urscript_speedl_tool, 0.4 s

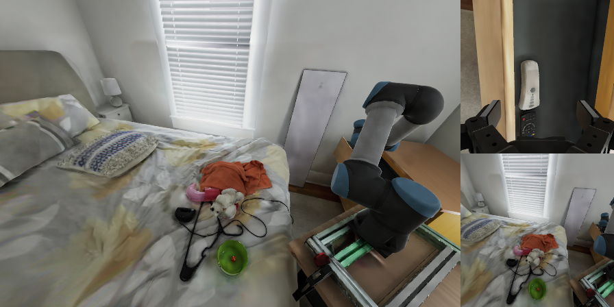R 1022 641 934, 50 86 -12, 83 -51 -20, 85. Camera 696, 2 57 82, 100 -3 0

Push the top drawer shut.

speedl(in_tool([-0.001, -0.014, 0.034, -0.12, -0.01, 0.00]), a=5)
rq_move(0)
